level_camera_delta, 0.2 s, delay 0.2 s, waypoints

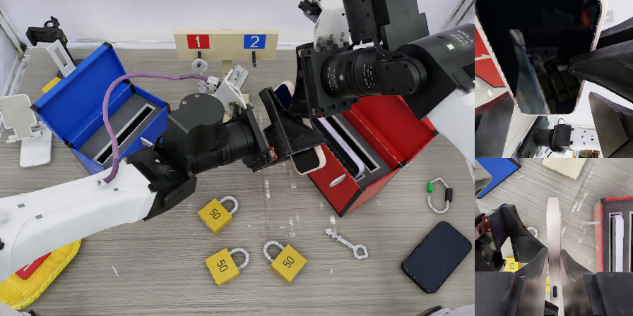R 107 447 343, -44 74 51, 87 21 45, 12. L 110 493 298, 87 21 45, 34 -91 -23, 87. Camera 720, 2 88 48, 100 -2 0

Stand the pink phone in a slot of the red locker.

R500497501501499502488 L494501497499500501501
